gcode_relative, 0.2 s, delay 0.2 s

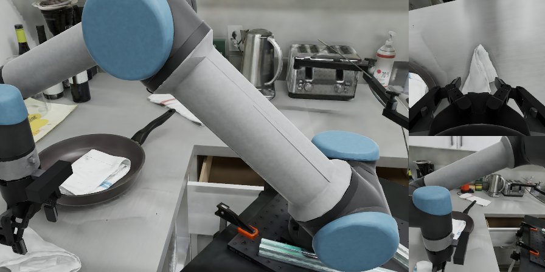R 445 372 90, 0 0 -100, -35 94 0, 85. Camera -146 604 613, 53 -69 -49, -79 -61 0

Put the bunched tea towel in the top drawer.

G91 G1 X-0.3 Y-0.1 Z-12.5 A0.0 B0.0 C0.0 S85.0
